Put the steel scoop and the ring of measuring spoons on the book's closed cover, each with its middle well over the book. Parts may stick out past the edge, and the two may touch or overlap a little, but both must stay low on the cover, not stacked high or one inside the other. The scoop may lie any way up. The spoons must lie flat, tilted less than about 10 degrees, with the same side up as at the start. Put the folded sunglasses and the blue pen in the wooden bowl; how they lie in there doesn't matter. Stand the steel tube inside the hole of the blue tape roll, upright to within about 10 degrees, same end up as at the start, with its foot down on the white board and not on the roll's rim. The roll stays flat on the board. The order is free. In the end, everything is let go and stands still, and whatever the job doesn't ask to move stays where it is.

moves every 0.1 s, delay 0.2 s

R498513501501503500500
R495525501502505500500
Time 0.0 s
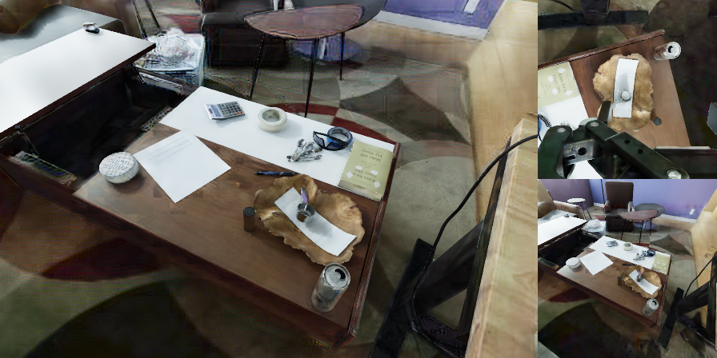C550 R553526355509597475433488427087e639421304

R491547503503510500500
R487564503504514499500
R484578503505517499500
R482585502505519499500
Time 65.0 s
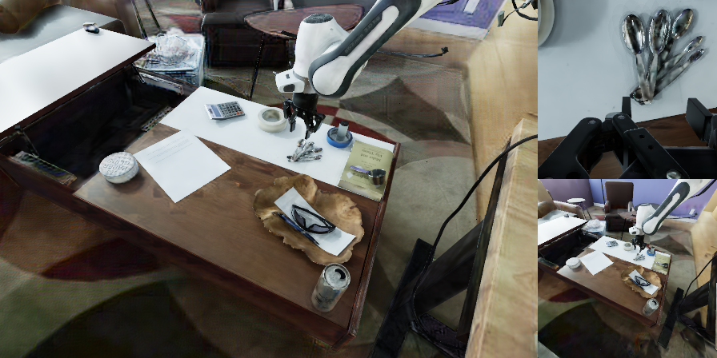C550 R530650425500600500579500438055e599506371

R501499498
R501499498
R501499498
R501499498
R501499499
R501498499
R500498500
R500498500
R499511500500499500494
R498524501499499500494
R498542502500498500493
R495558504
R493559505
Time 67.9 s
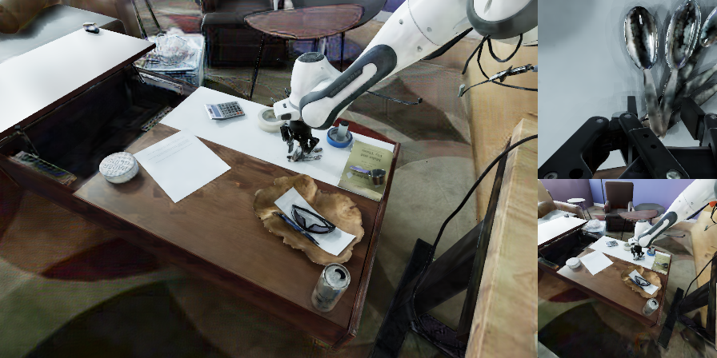C550 R530672425500600500580500440046e598532364

hold
hold
hold
hold
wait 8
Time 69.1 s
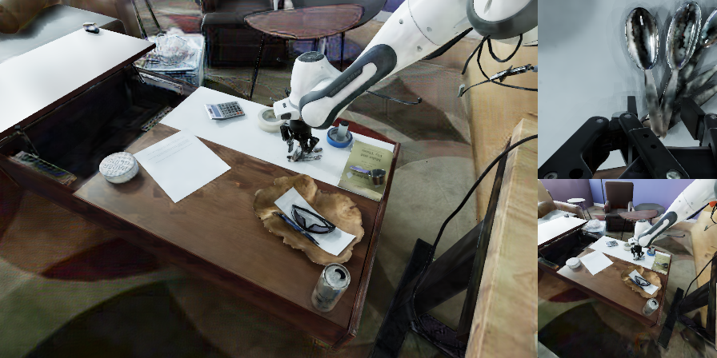C550 R530672425500600500580500440046e598532364

hold
R500498500500500500460
R500498500500500500460
R500498500500500500460
R500498501500500500466
R500499501500500500476
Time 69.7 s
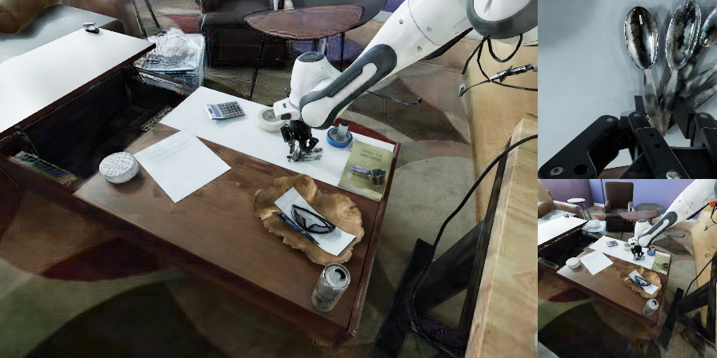C550 R530672425500600500580500440029e598532364

R501499500500500500485
R501500500499500500487
R501500501500500500487
R500500501500500500487
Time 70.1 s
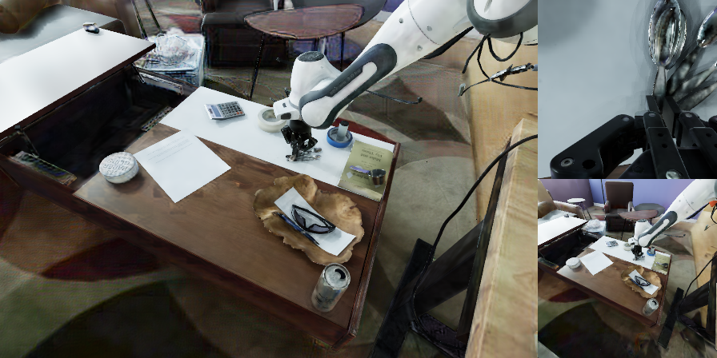C550 R530672425500600500580500440013e598532364

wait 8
R500494501
R500488501
R501476500
R503467498
R510460495
R516457493
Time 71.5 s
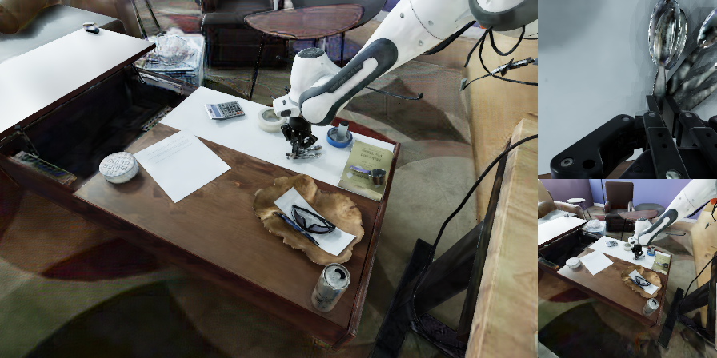C550 R530669426500600500580500440013e598528365

R517468492
R516480492
R511490493
R507497494
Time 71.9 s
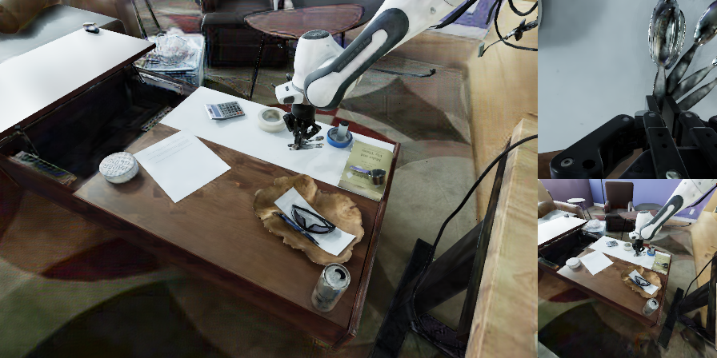C550 R531659426500600498580499441013e598516370

R504499496
R502500498
hold
R499498502
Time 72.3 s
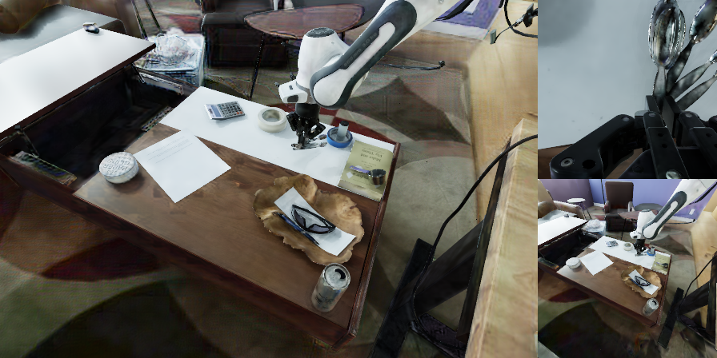C550 R534657424500600499580499440013e599512371

R498499503
R498499503
R499501502
hold
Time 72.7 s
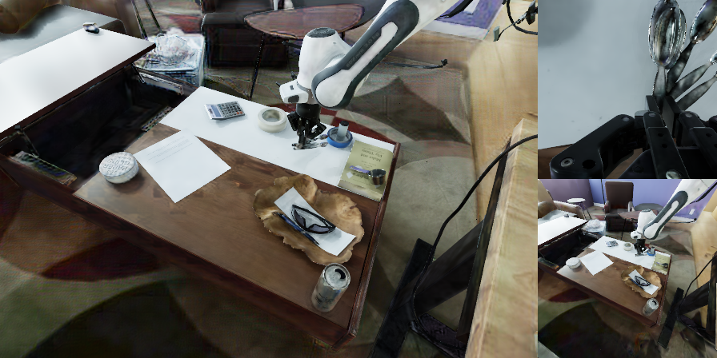C550 R534657424500600500580500440013e599510371

R499502501
R499502500
R499502500
R499502500
R499502501
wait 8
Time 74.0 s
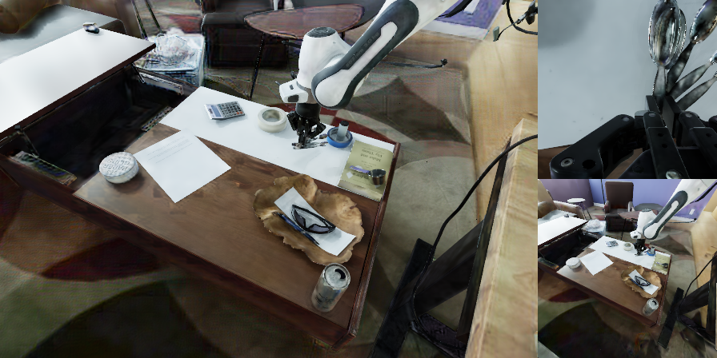C550 R534657424500600500580500440013e599511371

hold
hold
hold
hold
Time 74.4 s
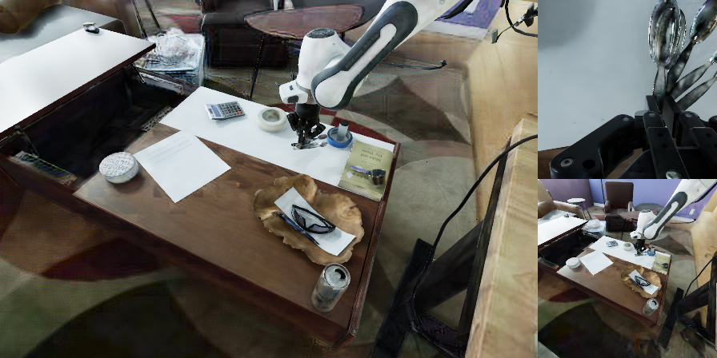C550 R533657424500600500580500440013e599511371

hold
R509491497499504500490
R518484496499509500490
R538480492499515500490
R555477489499519500490
R573479484499523501490
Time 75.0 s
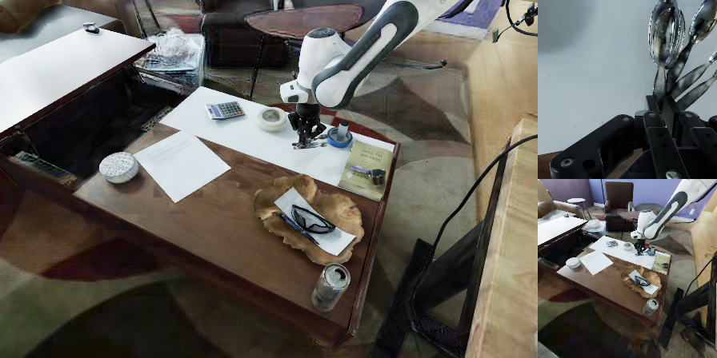C550 R535657425500600500577500437013e600510372

R583482479499525501490
R589483474498526501490
R589484471498527502490
R584484471498527502490
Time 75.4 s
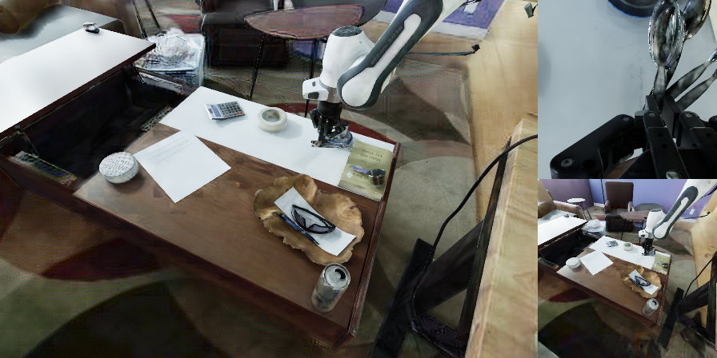C550 R554656425501600501563500422013e604501375

R580485472499527502490
R558496476499520502490
R538508479499514502490
R517512484499509502490
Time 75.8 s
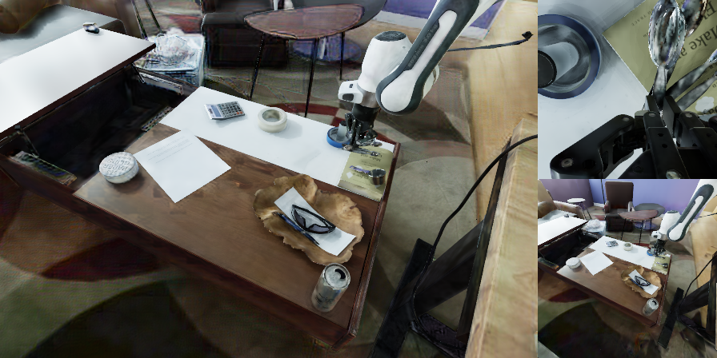C550 R579656420502600500541500409013e611494377

R504514489500506503490
R499513493501504503490
R498513496501503503490
R498509499501502502490
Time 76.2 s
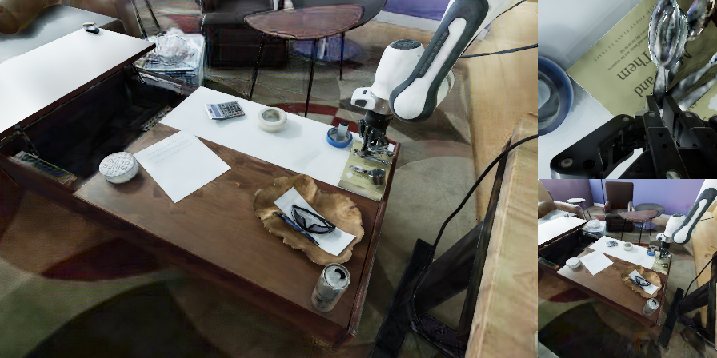C550 R586660416502600499534498406013e613495378

R498505500501502502490
R498502500501502502525
R498500499501502502525
R498499499501502502525
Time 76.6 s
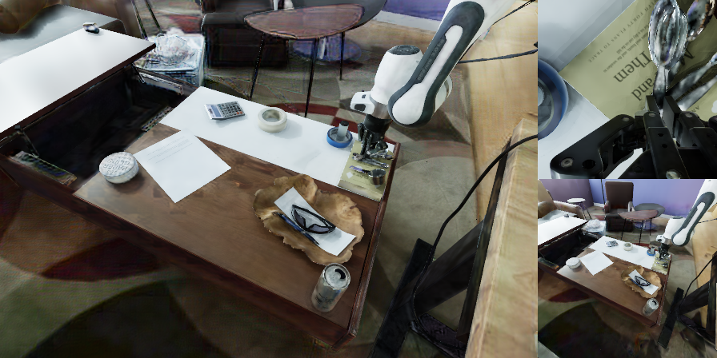C550 R586663416502600499534498406013e613497378

R499500498501502502516
R499500497501502502507
R500500496
R501500496
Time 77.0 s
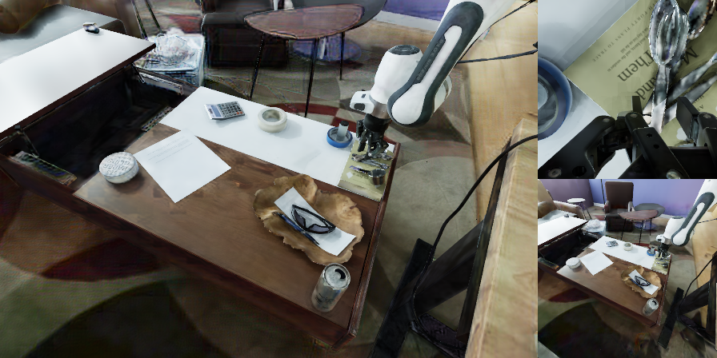C550 R585663417501600500533499406038e613498378

R502499497
R502499498
R501498499
R501498500
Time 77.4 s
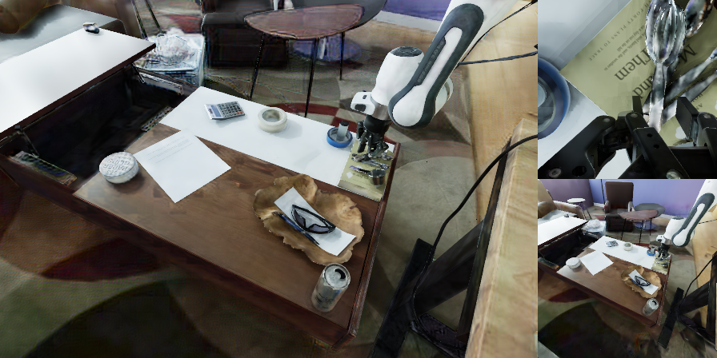C550 R585663416500600500532500405037e613498378

R500498500
R500498500
R500498500
R500498500
R500498501
R500498501
R500498500
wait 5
R501488500
R501475500
R502454498500500500510
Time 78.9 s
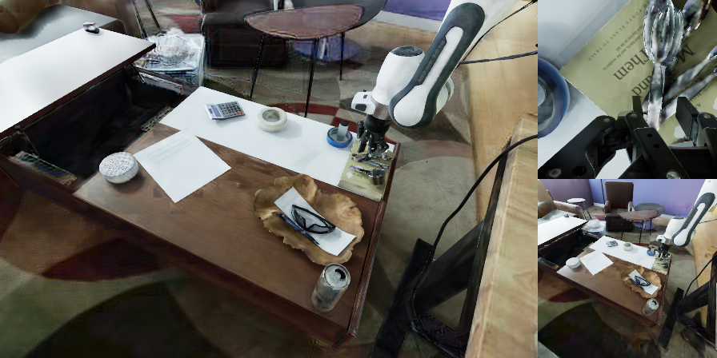C550 R585662416500600500532500405037e613496378

R504437494500500500510
R508427486499500500533
R512422479499500499526
R514431475498500499538
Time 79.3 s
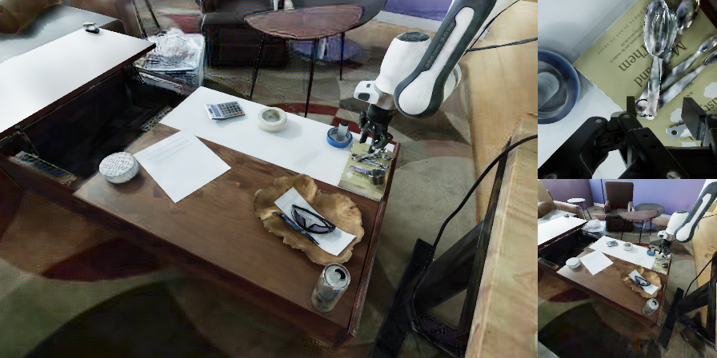C550 R585652416499600501532501405048e613487377

R514441475498499499529
R511462480497499499520
R508479486497499499512
R505491492
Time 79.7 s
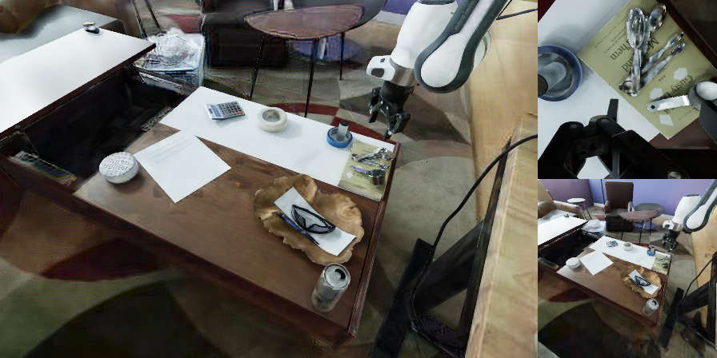C550 R587633412500600502531502405080e615469372

R502498496
hold
hold
hold
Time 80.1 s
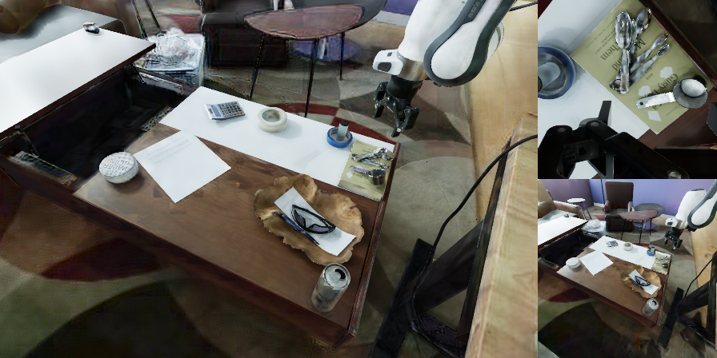C550 R589629409500600501531501405087e616464370

R500499503
R500499504
R499500504
R499500503
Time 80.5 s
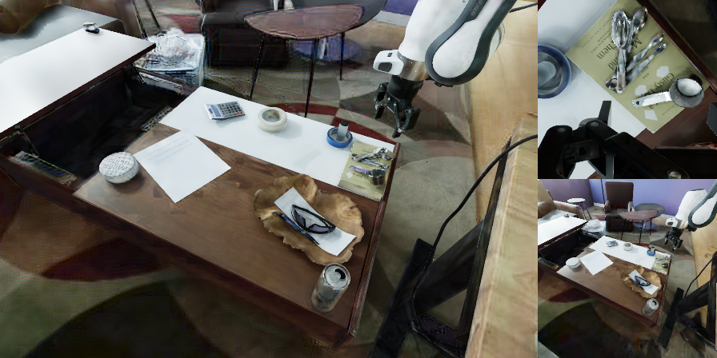C550 R589629408500600499532499405087e618464370

R499501501
hold
hold
hold
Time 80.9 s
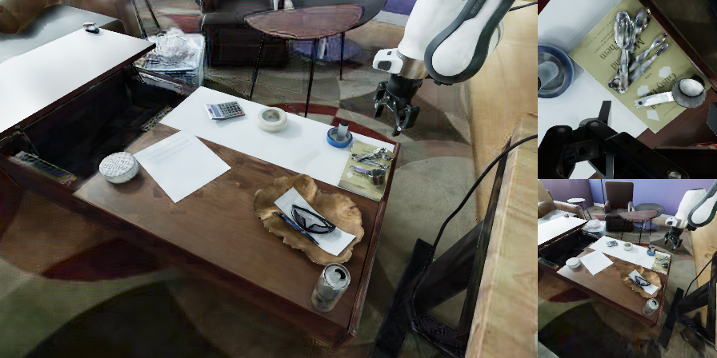C550 R589629409500600499532499405087e618464370

hold
hold
hold
hold
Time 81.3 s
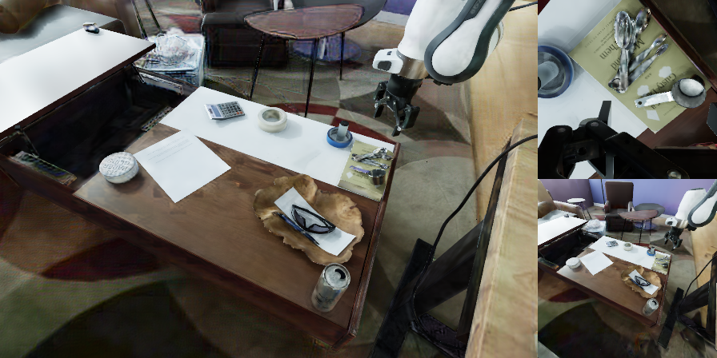C550 R589629409500600499532499405087e618464370

hold
hold
hold
hold
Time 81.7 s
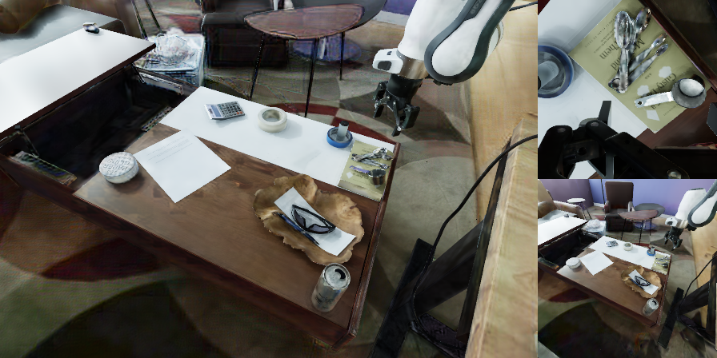C550 R589629409500600499532499405087e618464370

hold
hold
hold
hold
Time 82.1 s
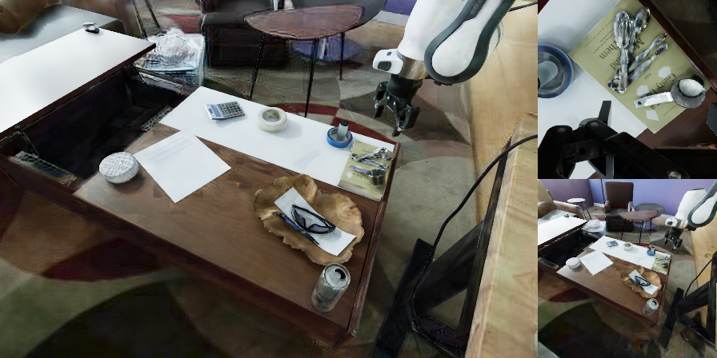C550 R589629409500600499532499405087e618464370

done
